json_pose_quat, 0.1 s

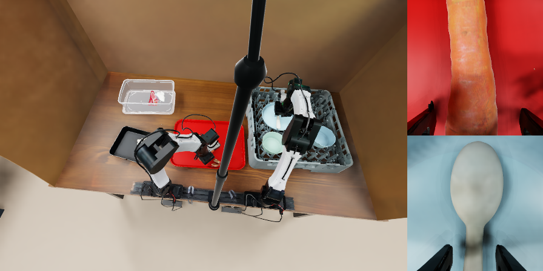R 454 -332 118, 15 -1 -99, -4 -100 0, 34. L 207 58 20, 14 -14 -98, -72 -70 0, 65. Camera -178 43 992, 47 3 -88, 9 -100 1
{"right": {"position": [0.454, -0.332, 0.118], "rotation": [0.002, 0.997, -0.020, 0.076], "gripper": 0.034}, "left": {"position": [0.207, 0.058, 0.020], "rotation": [0.040, 0.916, -0.388, 0.092], "gripper": 0.065}}

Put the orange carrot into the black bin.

{"right": {"position": [0.455, -0.332, 0.120], "rotation": [0.005, 0.997, -0.019, 0.080]}, "left": {"gripper": 0.064}}
